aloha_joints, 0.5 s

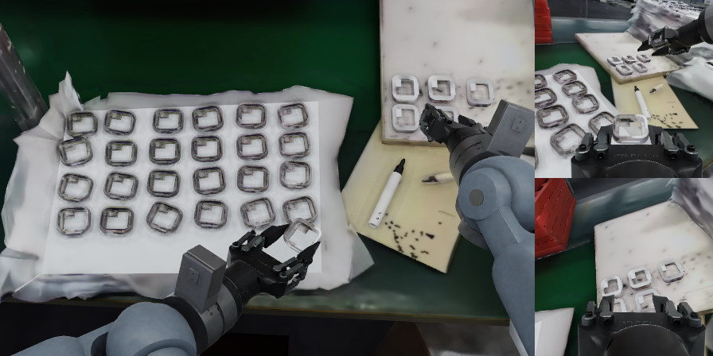R joints -7 54 -23 65 91 -26 31, 787 -286 99, 77 3 -64, -17 -95 -26, 53. L joints 13 -56 43 -100 -77 19 -28, 574 -73 98, 66 -56 -51, -55 -82 18, 49. Camera 228 -42 989, 44 2 -90, 5 -100 0
[0.234, -0.970, 0.743, -1.739, -1.336, 0.337, -0.482, 0.48, -0.122, 0.946, -0.402, 1.127, 1.583, -0.451, 0.547, 0.51]

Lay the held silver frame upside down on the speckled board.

[0.278, -0.917, 0.558, -1.585, -1.541, 0.231, -0.043, 0.34, -0.158, 1.031, -0.021, 1.329, 2.275, -0.321, 1.164, 0.58]
